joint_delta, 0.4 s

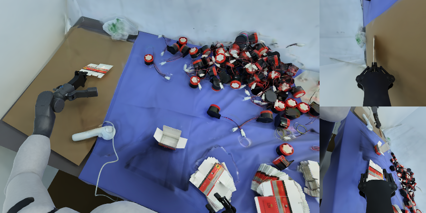R joints -67 31 21 -126 -29 -46 19, 191 -163 77, 55 77 -30, 64 -17 75, 55. L joints -7 45 -9 -60 50 -23 -11, 559 586 58, 94 6 -34, -34 -3 -94, 1. Camera 115 14 807, 45 16 -88, 34 -94 0

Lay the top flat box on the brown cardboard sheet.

R562454382480454634534466 L463523521489471517340519
